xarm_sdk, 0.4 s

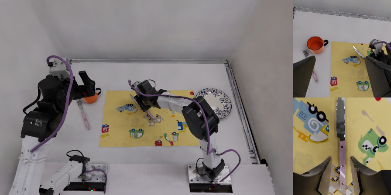R 365 24 48, 41 38 -82, 68 -74 0, 34. L 277 263 395, 95 -6 -31, 0 -99 17, 91. Camera -136 -9 965, 52 2 -85, 1 -100 -1
right.set_servo_cartesian([365.4, 24.1, 48.3, -179.7, -34.4, 42.4])
right.set_gripper_position(317)
left.set_servo_cartesian([276.5, 262.7, 395.2, 151.6, -69.0, 26.6])
left.set_gripper_position(850)

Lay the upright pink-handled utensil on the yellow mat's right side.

right.set_servo_cartesian([362.1, 19.6, 20.8, -179.9, -31.1, 42.5])
right.set_gripper_position(318)
left.set_servo_cartesian([276.6, 262.7, 395.3, 151.6, -69.0, 26.7])
